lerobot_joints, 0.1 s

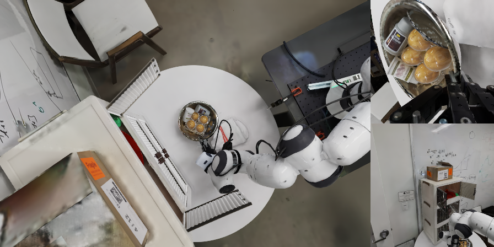R joints 15 83 -17 -81 -43 145 66, 570 -119 73, -3 -68 -74, 23 71 -66, 9. Camera 622 -167 1602, -1 -4 -100, -89 46 -1
{"j1.pos": 15.2, "j2.pos": 83.1, "j3.pos": -17.3, "j4.pos": -80.6, "j5.pos": -43.5, "j6.pos": 144.6, "j7.pos": 65.8, "grip.pos": 10}

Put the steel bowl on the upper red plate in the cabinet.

{"j1.pos": 19.5, "j2.pos": 72.4, "j3.pos": -20.2, "j4.pos": -94.1, "j5.pos": -48.6, "j6.pos": 147.6, "j7.pos": 68.0, "grip.pos": 0}
